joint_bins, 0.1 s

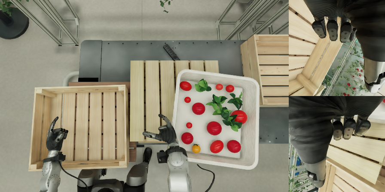R joints -8 -46 -15 -20 43 78 4, 291 -226 439, 39 82 -42, 62 -57 -53, 80, tips 1 42 139, 0 148 140, -14 81 89, -26 80 83, -44 85 83. L joints 15 12 0 0 -33 -3 5, 298 148 354, 74 -55 38, 66 51 -56, 81, tips -10 42 140, -11 147 138, 6 83 88, 19 85 82, 36 92 81. Camera 306 -191 1027, 17 -1 -99, -2 -100 1

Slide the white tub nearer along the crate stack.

125 112 136 147 126 119 149 255 128 128 128 128 128 128 128 128 128 128 128 128 128 128 128 128 128 128 128 128 128 128 255 128 128 128 128 128 128 128 128 128 128 128 128 128 128 128
